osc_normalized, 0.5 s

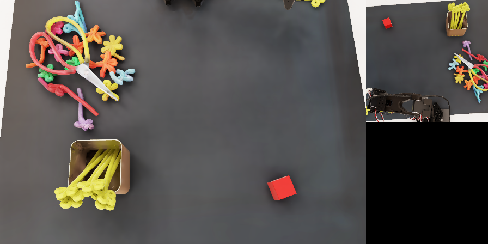R 24 190 47, 5 19 -98, 97 -25 0, 18. Camera 385 14 561, -24 -1 -97, -4 100 0

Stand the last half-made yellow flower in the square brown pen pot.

[-0.061, 0.006, -0.013, 0.006, -0.012, 0.143, 0.71]
